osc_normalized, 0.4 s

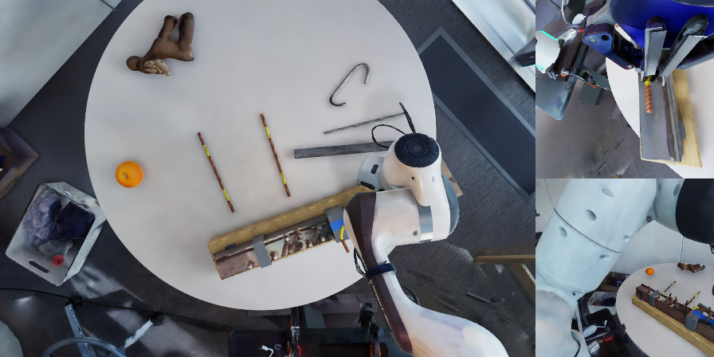R 566 -60 174, -47 -17 -87, 81 31 -50, 8. Camera 757 231 1100, -13 1 -99, 1 -100 -1

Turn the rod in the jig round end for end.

[-0.017, -0.004, -0.070, 0.000, 0.000, 0.000, 0.99]
